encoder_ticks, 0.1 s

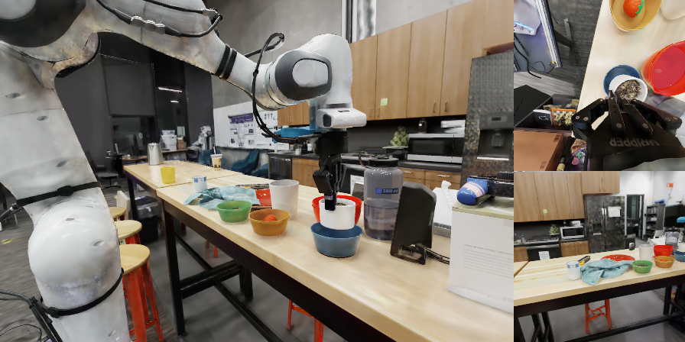R joints -24 -13 -17 -126 -4 114 56, 358 -331 124, 0 1 -100, 99 -11 0, 6. Camera -179 -478 294, 84 52 -16, 52 -85 -6
1770,1895,1849,619,2007,3340,2691,6

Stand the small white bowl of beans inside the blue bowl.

1771,1913,1849,547,2006,3436,2699,0
